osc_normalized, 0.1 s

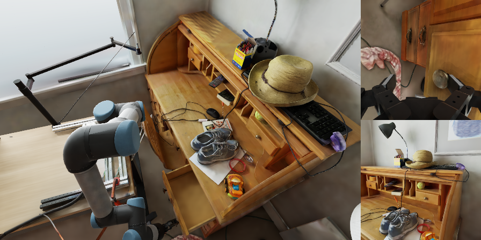R 129 -588 47, 58 5 -81, 81 7 58, 85. Camera 113 -748 1139, 25 58 -78, 92 -40 0

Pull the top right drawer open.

[-0.137, -0.004, -0.001, -0.007, 0.000, 0.015, -1.00]
